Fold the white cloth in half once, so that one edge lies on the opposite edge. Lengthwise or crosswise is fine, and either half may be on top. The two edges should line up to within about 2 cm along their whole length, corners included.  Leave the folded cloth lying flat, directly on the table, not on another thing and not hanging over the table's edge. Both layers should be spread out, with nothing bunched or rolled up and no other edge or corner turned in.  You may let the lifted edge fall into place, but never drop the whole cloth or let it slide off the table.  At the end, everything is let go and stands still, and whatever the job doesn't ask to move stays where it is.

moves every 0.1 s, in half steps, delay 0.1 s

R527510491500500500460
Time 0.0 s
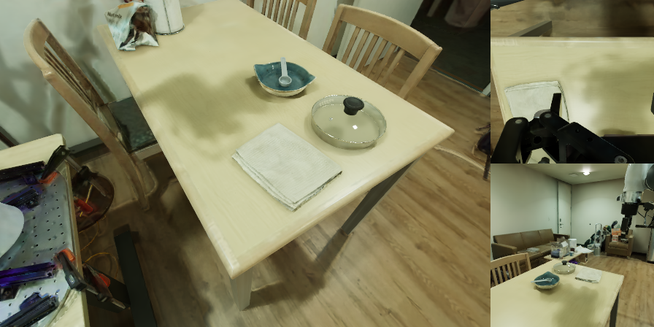C552 R440528352513599496448511585088e337461281

R554520482501498502460
R555520481501498502460
R572528473499496503470
R580532471498494501480
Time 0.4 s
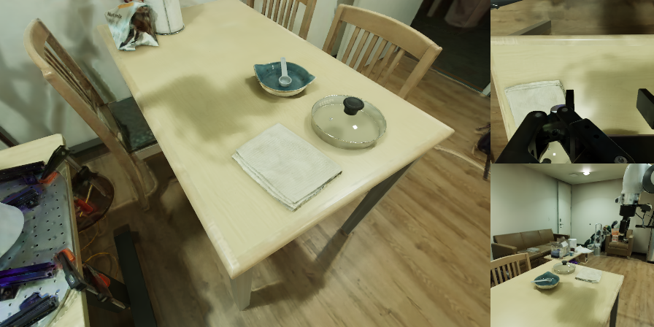C552 R445531350511599497448509585055e340459282

R590534470498494501490
R577524475498494501500
R580526476498494501500
R584526476498494501500
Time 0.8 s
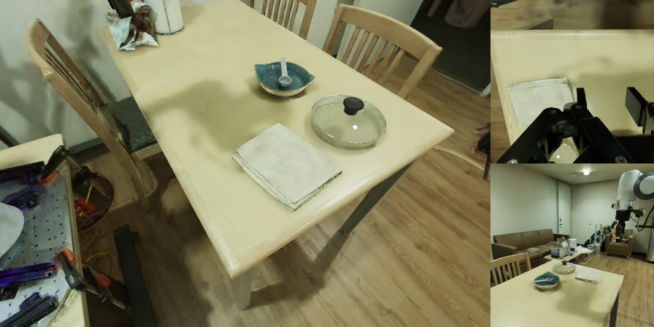C552 R454536347510599497447508585045e345457285

R593530471498492501500
R580524476498494501500
R581528475498494501500
R586530475498494501500
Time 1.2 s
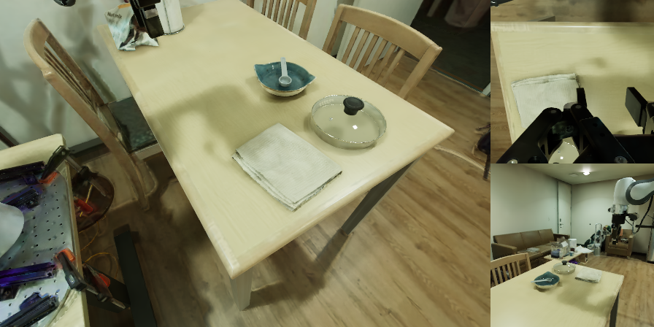C552 R464542343509600498446507584045e353455289

R593536471498492501500
R578528477498494501500
R581532475498494501500
R584536476497494499500
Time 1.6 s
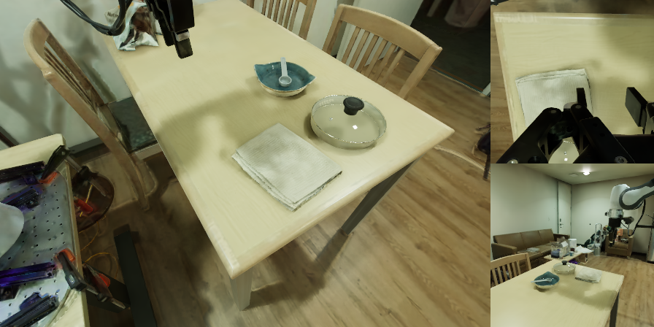C552 R474547340507600498445505583045e362454292

R591540472498492501500
R577532475498494501500
R580536476498494501500
R582540477498494501500
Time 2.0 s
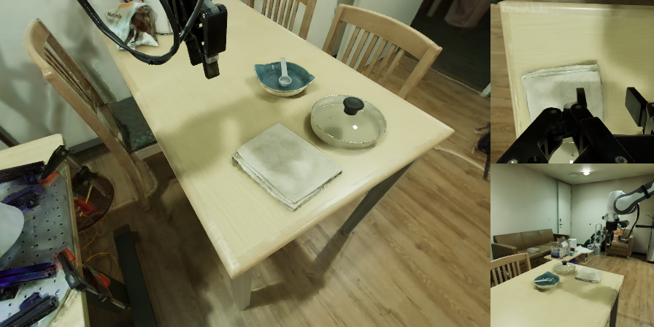C552 R483553336506600498444505582045e371454295

R589546476500492500500
R575538480500494500500
R575542480501494502500
R579544483501494502500
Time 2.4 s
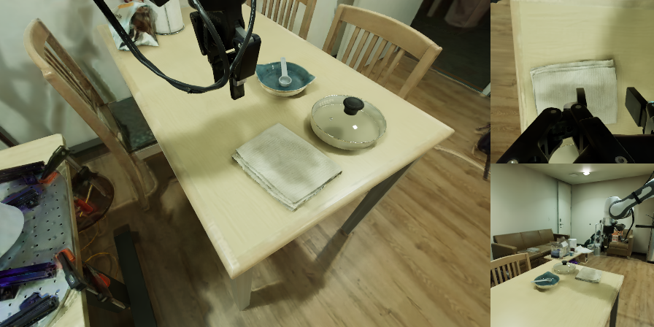C552 R493560332506600497442506581045e381456299

R585548482504494503500
R573540486504494503500
R575544485504494503500
R577548484503494501500
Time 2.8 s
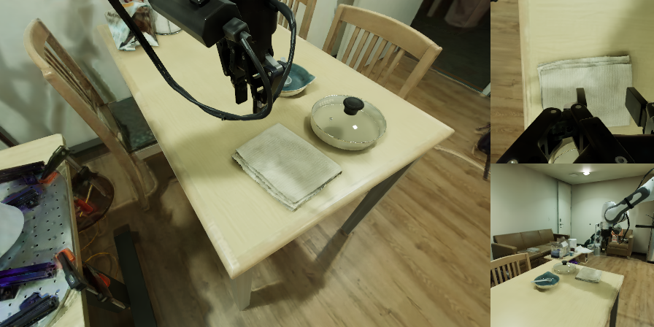C552 R501567329504600498441505580045e390458302

R583554483503494501500
R571544485
R572550484
R575554485504496503500
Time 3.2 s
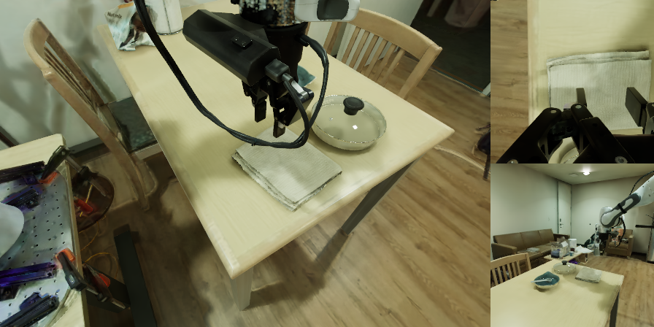C552 R511576326503600498439504579045e401463305

R580560482504494503500
R569548486503494501500
R571554485
R572558486503496501500
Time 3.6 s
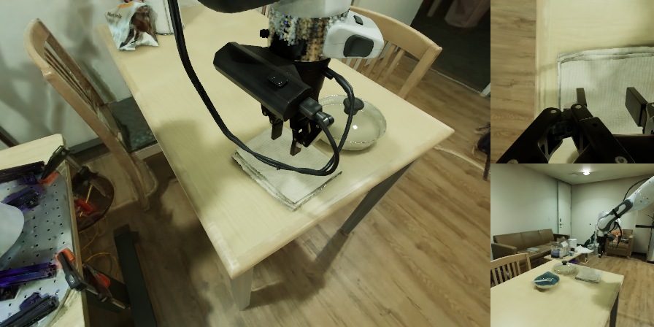C552 R518583323502600498438503579045e409468306

R575564485504494503500
R565554487504494500500
R566560489504494500500
R563562491504496500500
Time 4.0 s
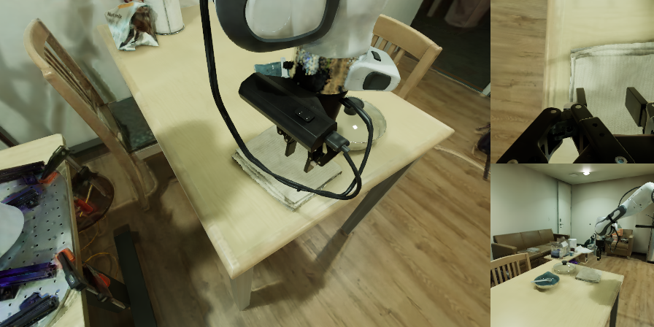C552 R526593320500600498437501578045e419475307

R562560494504496500500
R558556495504496500500
R547540499504496500500
R541534502504496500500
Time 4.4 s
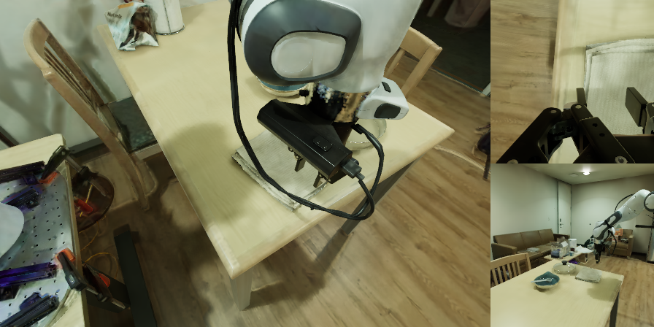C552 R531601318499600498437501577045e425481308

R536528504
R531524504
R527522504
R524518504
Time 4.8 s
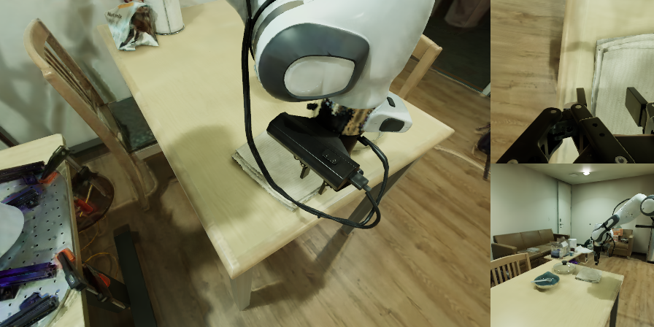C552 R534606317499600498436501577045e429485308

R524516504
R522516504505498497500
R522516504505498497500
R520514504505496497500
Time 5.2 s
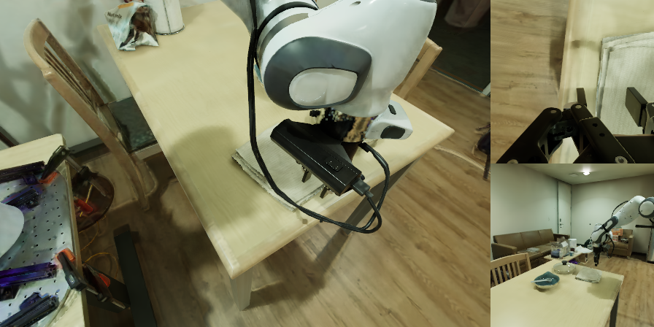C552 R536609317498600498436500577045e431488308

R518508504
R516502505
R514498506
R514498506
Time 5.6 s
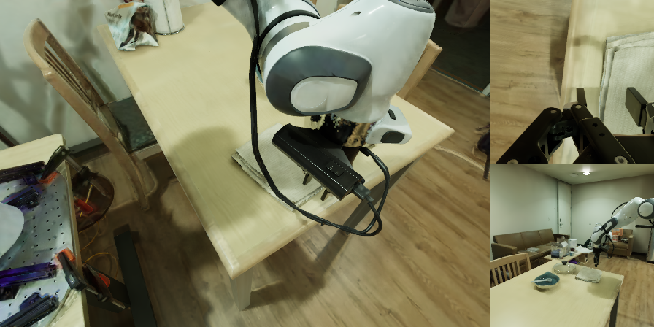C552 R537610317499600499436500577045e432489308

R512498505
R508500503
R504502503
hold
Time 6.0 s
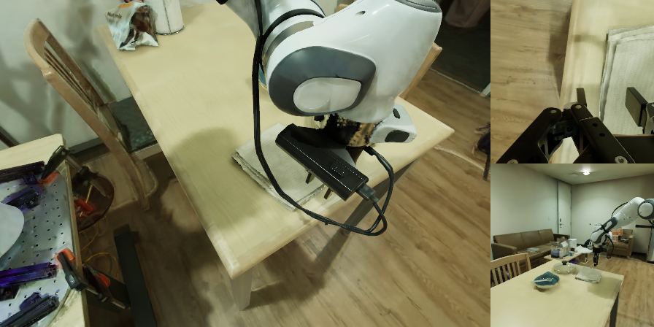C552 R538610317500600500435499576045e432489307

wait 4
R501502502
R505506506
R507510510
R511512513
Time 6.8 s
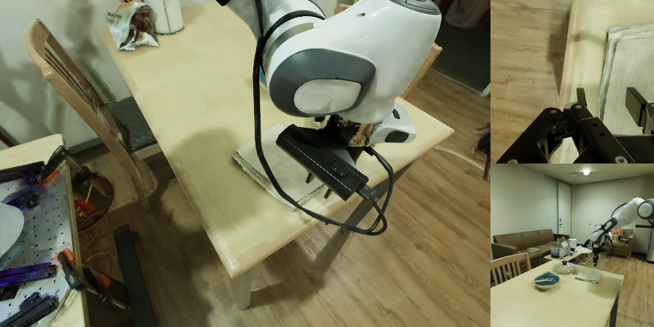C552 R538610318500600501435499576045e432490307

R511514513
R511514513
R512514514
R512514514
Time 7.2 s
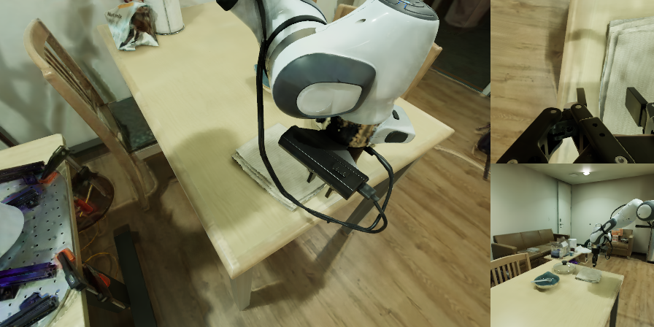C552 R540612319500600501434499575045e434492308

R510512515
R508516512
R504518507
R502518504
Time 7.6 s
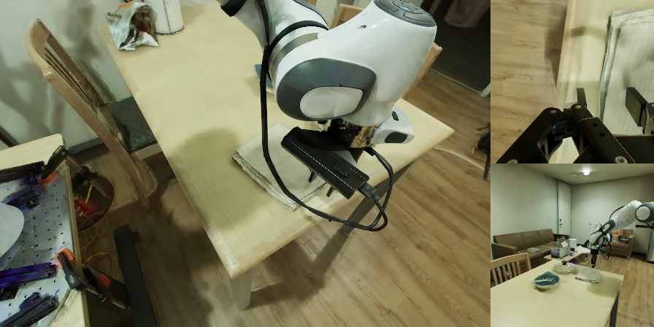C552 R541614321500600501434499575045e435494308

R502518504
R502518504
R502518504
R502518504
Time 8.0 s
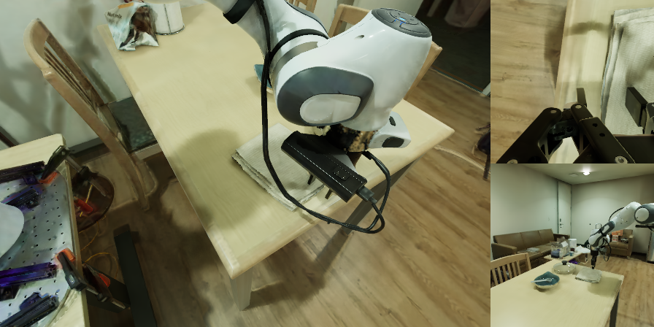C552 R541617321499600501434499575045e436496309

R502518504
R502518504
R502518504
R500520504
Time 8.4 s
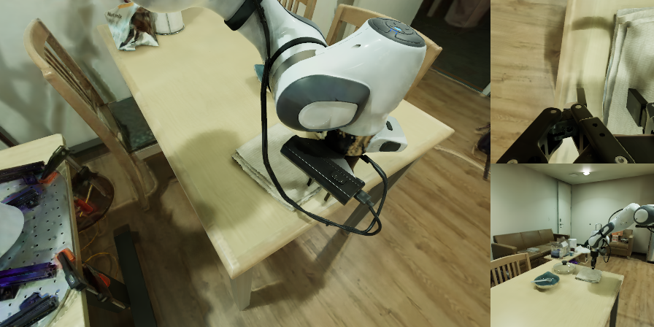C552 R541619321499600501434499575045e437497309

R499520503
R500500500500500500500
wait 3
R497502499500500500460
R497502499500500500460
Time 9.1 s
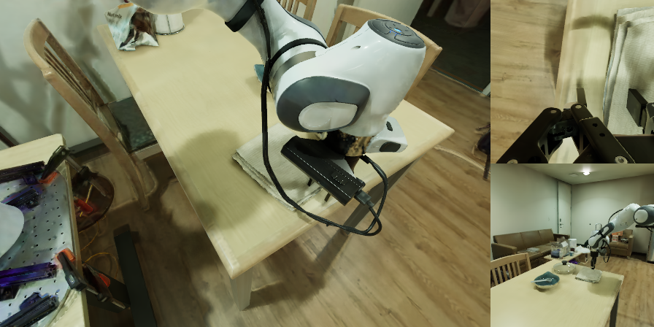C552 R541619321500600501434499575044e437497309

R497502499500500500460
R496502497500500500468
R497502495500500500478
R496504496498500501488
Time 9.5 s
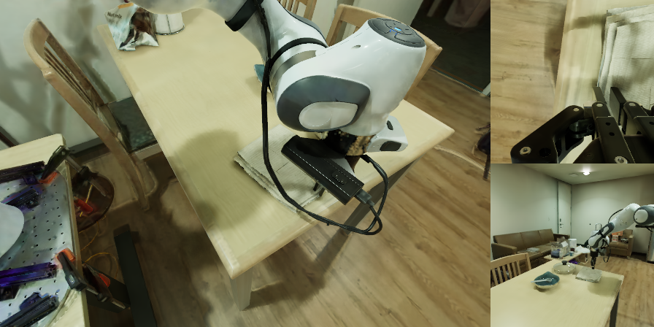C552 R542619321500600501434499575011e437497309

R496504500498500501491
R494502501498500501491
R494502501498500501491
R496502500
R496502500
R496502500
R496502500
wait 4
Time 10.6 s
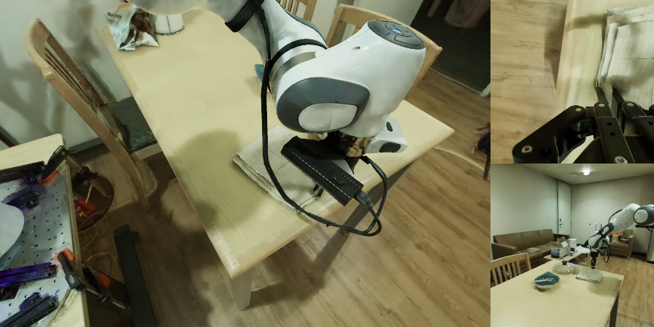C552 R542620321500600501434499575009e437497309

hold
R498476496494502496491
R500452496487504493491
R494424501477506485491
R490398507470506477491
R476378523465504471491
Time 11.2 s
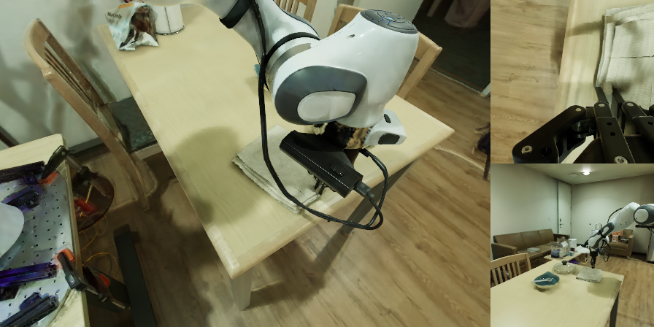C552 R542616321503600495434506575009e434495312

R462366532465504466491
R445372546463504462491
R432380552463504462491
R427404555466504463491
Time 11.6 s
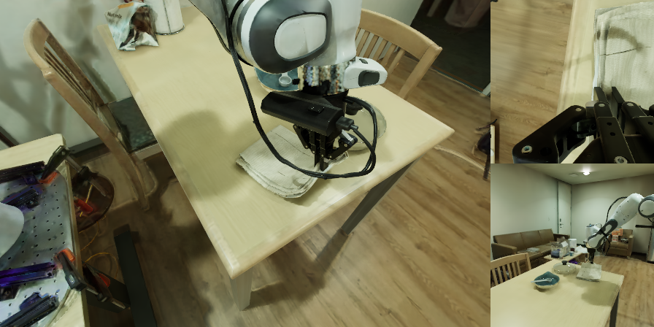C552 R539601328519595475436532570009e423485321

R426424557470504466491
R438442547477504471491
R443456547477504471491
R446464545474504471491
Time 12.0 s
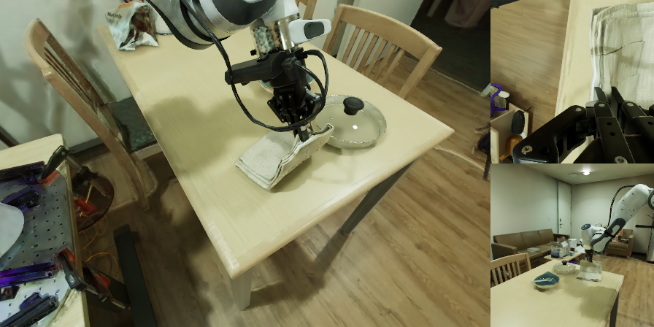C552 R528593339533585459442553562009e410477330

R453468539476506474491
R451480545475506472491
R454488550471506470491
R468490539475504472491
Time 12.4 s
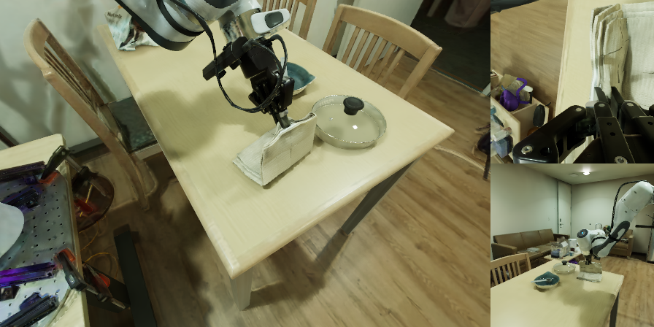C552 R519592347543574449449567555009e403477337

R471506544474504471491
R475516544470504468491
R479528544473504469491
R485532546475504472491
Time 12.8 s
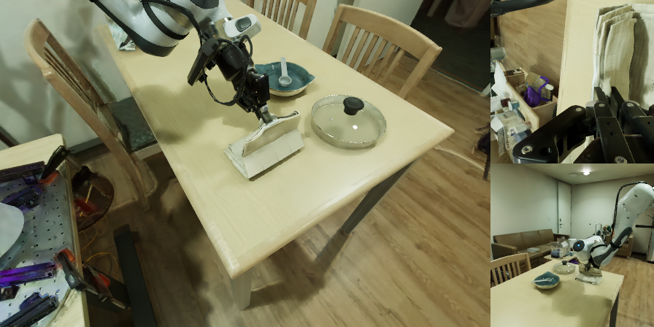C552 R510596354550562440457578545009e398480345

R503518537482502478491
R512514532488502481491
R516512528495502485491
R517508525498502487491
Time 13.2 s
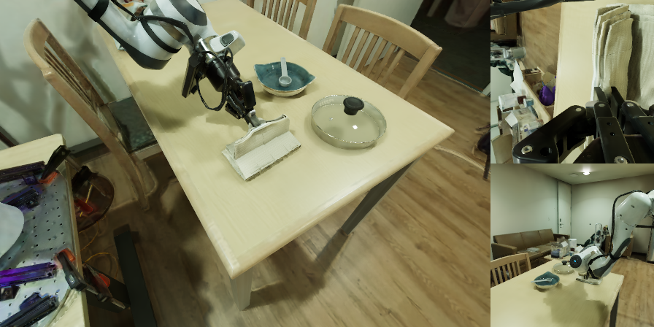C552 R505603358554553435463585538009e395488354

R514508524500502491491
R513508525501502493491
R512506523501504493491
R511506521501504493491
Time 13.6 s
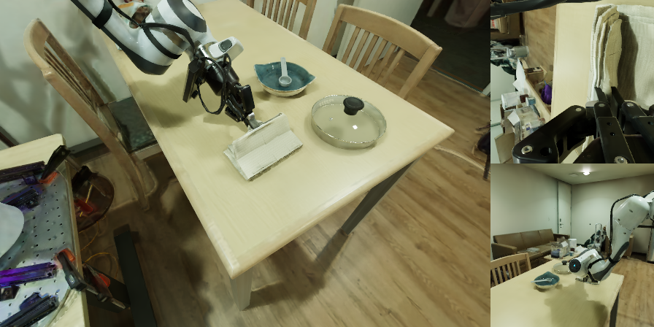C552 R505607360555551434464586537009e395491356

R512502519501504493491
R513504518501504493491
R511504517502504495491
R511504517502504495491
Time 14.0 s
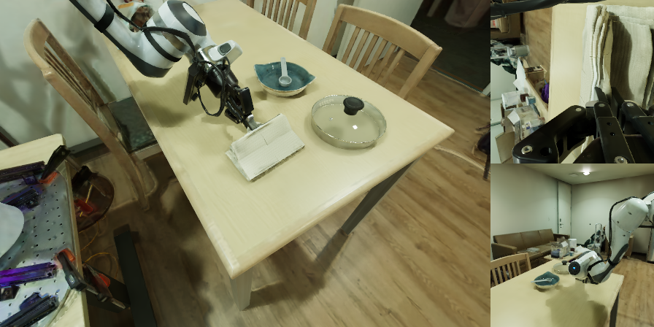C552 R504609360556551434465586537009e395492357

R511500517502504495491
R513496516502504495491
R514494515502504495491
R514492515502504495491
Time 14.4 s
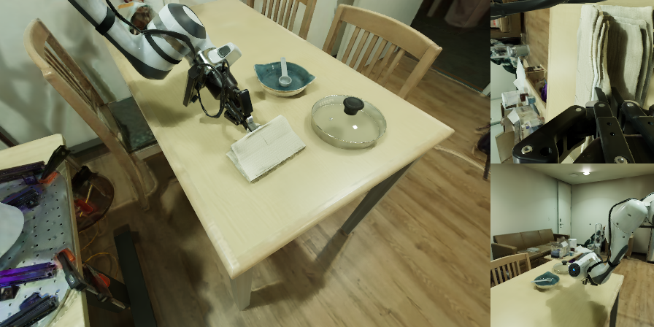C552 R504610361556550434465586536009e395493358

R513492513502504495491
R513492512503504496491
R508496507
R505500502
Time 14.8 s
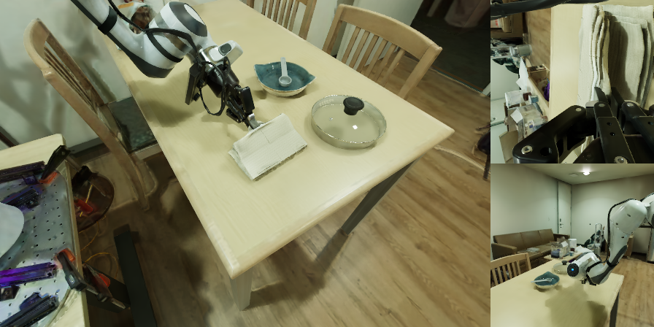C552 R506609362557550434467587537009e396494358

hold
hold
R496502500
R496500500
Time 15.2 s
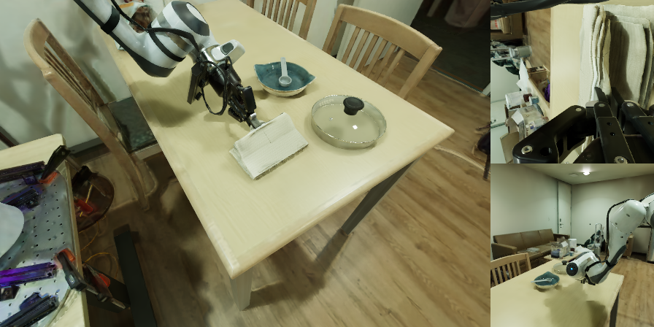C552 R506609363556550434467587538009e397494358

hold
hold
hold
R499498498500500500524
R499498498500500500524
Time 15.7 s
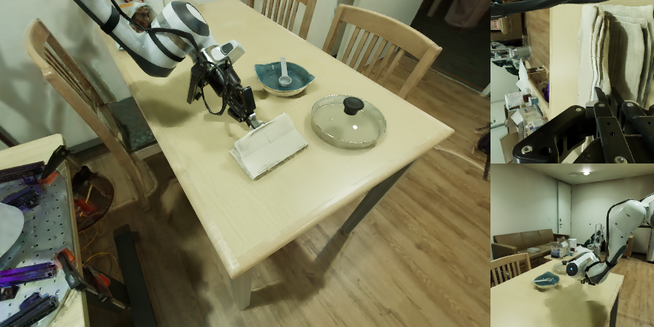C552 R506609363556550434467586538010e397494358

R499498498500500500523
R499498498500500500514
R497498499500500500505
hold
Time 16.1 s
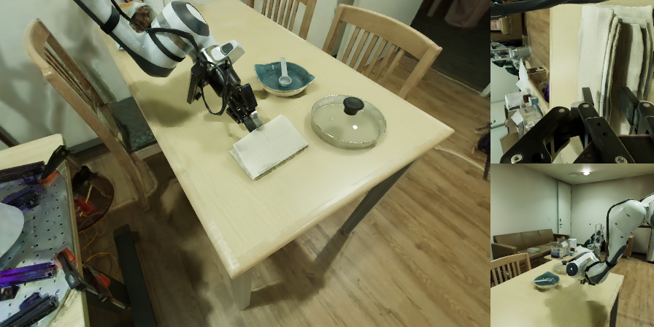C552 R506609363556550434467587538033e397494358

hold
hold
hold
hold
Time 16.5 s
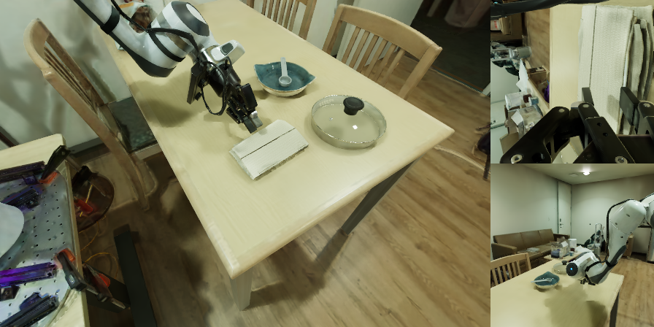C552 R506609363556550434467587538034e397494358

hold
hold
R487484511504500504500
R478470522508500507500
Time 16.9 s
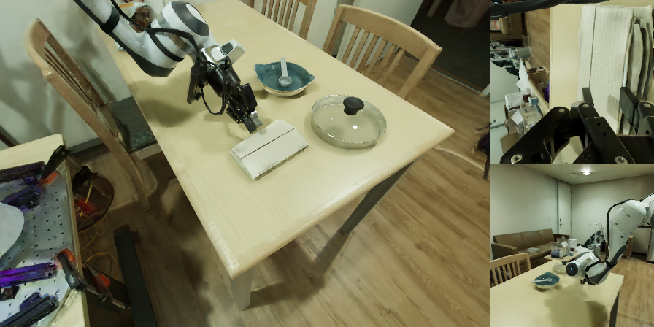C552 R506609363556550434467586538034e396494358

R476430528521500519540
R472396525530498528540
R483368506539498537540
R494352487543498541540
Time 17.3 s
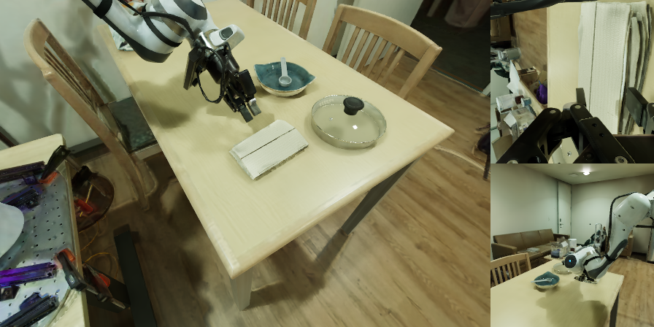C552 R504601367552558438463581545051e395487353

R497392481534496532533
R495436485524494521524
R488482495513494512514
R485512505506492508505
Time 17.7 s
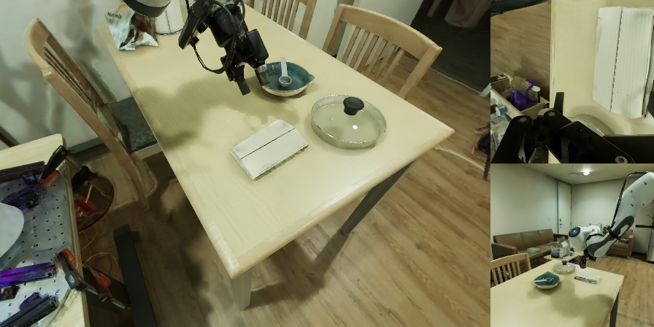C552 R505583364543573447455568557086e395473339

R489520510503492505500
R497516508502494504500
R504506504
R509500500
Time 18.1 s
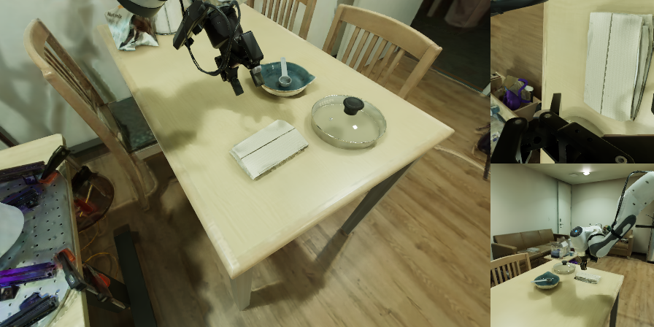C552 R502585365542575449452566557088e394472337

R511498499
R507498501
R504496503
R502496504
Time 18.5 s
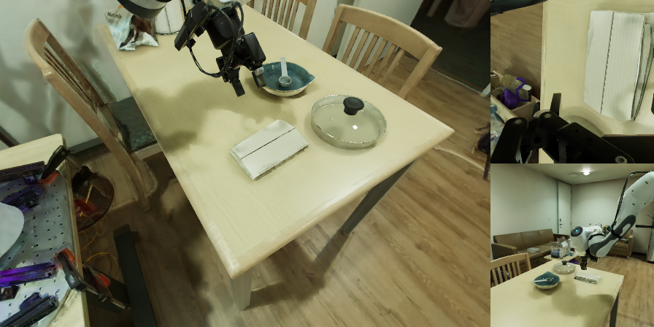C552 R503586365542576449451566557088e395472337

R502496504
R504496503
R503496501
hold
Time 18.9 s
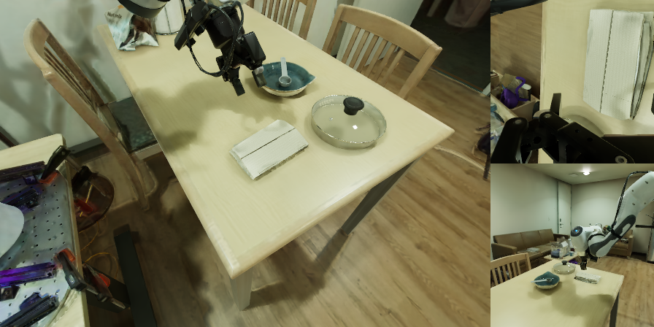C552 R503585365542576450451565557088e395472337

hold
hold
hold
hold
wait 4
